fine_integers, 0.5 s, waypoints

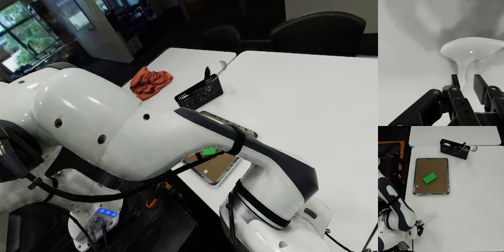R 384 -487 26, 41 36 -84, -64 77 2, 26. Camera 218 -623 642, 29 71 -64, 65 -64 -41
38401,-48653,2586,-8777,24359,2876,2555

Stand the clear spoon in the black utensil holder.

39322,-49133,3235,-8743,24215,2583,4
